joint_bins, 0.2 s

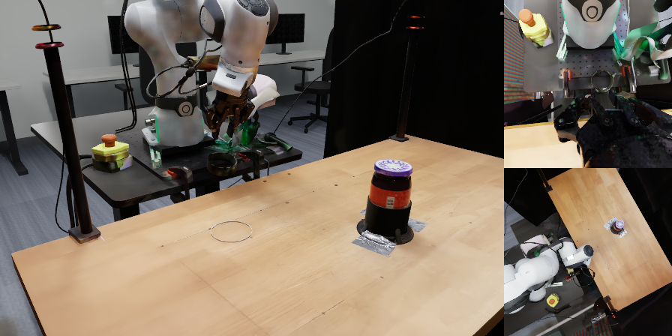R joints 0 -13 2 -166 3 129 2, 223 14 105, -43 1 -90, 5 100 -1, 39. Camera 1103 -501 399, -77 53 -36, 57 82 0

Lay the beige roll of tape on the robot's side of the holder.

127 130 128 126 125 132 127 114
